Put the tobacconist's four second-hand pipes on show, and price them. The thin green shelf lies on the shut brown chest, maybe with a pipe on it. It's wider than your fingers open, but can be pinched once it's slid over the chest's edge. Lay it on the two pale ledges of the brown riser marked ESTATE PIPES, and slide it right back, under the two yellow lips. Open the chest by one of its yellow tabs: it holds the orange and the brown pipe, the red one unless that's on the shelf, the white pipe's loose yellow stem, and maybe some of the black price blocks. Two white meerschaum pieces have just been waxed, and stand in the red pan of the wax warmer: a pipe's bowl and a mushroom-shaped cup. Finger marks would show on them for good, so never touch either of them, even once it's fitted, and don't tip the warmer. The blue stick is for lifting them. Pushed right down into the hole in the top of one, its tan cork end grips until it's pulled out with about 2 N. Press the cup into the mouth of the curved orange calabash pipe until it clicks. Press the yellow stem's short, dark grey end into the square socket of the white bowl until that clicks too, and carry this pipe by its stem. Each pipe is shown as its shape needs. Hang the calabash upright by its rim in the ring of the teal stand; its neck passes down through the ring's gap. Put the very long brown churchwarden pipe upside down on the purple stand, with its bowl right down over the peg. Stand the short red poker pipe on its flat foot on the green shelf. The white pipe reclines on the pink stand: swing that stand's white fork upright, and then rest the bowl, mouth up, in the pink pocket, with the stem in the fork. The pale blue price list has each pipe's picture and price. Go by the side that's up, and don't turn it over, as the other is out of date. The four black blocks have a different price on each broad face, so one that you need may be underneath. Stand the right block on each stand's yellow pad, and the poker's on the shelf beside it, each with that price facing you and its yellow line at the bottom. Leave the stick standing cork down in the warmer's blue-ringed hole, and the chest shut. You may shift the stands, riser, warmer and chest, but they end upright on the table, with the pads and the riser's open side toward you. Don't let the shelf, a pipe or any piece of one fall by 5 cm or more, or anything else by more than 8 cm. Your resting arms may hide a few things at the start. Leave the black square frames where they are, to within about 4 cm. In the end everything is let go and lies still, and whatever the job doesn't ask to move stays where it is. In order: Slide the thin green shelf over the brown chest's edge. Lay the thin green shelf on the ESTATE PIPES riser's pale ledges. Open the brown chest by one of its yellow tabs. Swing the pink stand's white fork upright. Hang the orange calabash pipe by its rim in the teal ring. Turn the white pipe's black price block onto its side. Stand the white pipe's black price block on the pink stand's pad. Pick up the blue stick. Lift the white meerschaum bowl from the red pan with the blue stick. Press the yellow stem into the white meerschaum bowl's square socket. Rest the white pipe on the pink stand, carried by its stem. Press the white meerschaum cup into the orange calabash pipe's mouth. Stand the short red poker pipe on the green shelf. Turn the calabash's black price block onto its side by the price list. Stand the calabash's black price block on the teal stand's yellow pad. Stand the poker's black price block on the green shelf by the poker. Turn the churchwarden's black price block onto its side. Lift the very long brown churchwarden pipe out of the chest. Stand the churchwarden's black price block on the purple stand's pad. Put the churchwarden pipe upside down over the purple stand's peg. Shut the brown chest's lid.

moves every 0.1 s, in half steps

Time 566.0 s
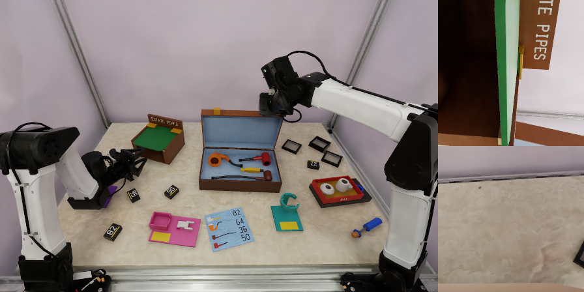C540 R543593416499562578600502500023 L432633400552508585502400509042

R492512588517504497500
R492516583515504496500
R491518567513504497500
R491522558510504498500
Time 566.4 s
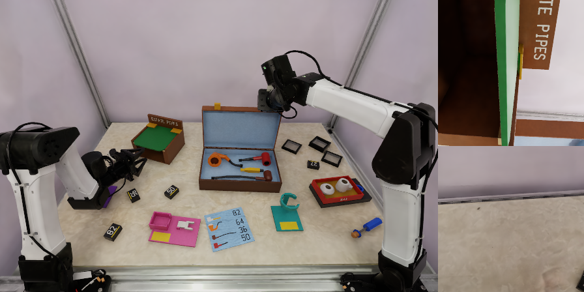C540 R543593424500558581600502499022 L432633400552508585502400509042

R492524552508504497500
R491526554508504497500
R492526552508504497500
R491526545508504497500
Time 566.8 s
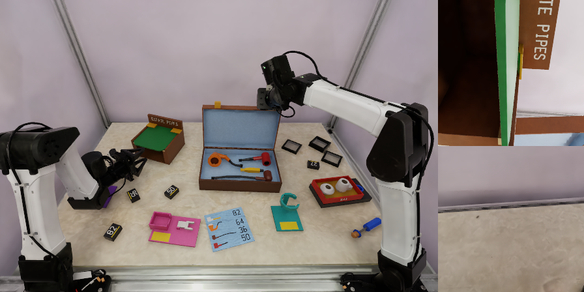C540 R543593427500557582600502499022 L432633400552508585502400509042

R490528542505504498500
R492528543505504498500
R491530545505504498500
R491530540505502498500
